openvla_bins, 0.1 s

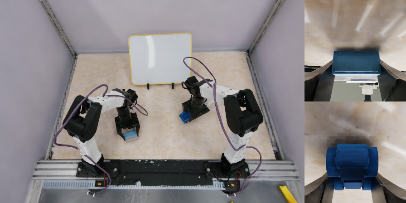R 197 76 1035, 4 50 86, 48 75 -46, 55. L -111 173 989, 12 72 68, 96 -27 12, 62. Camera 960, -4 -49 -87

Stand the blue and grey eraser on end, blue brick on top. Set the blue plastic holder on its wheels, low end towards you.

128 125 122 128 128 128 40 128 125 123 128 128 128 59
